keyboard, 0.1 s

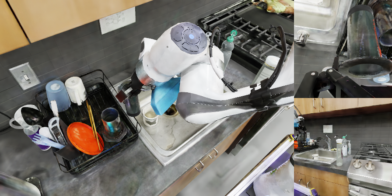R -56 493 430, -40 85 35, -67 -1 -74, 82. Camera 875, 0 78 63, 100 0 0

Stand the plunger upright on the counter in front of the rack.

> x40
